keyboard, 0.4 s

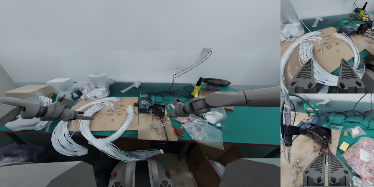R 254 513 536, -20 79 57, 96 3 29, 9. L -403 442 455, 35 71 62, 88 0 -48, 119. Base. Camera 586, 1 47 88, 100 -1 0

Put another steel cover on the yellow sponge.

R> a34 f7 s24 k1 e8 l1 x1
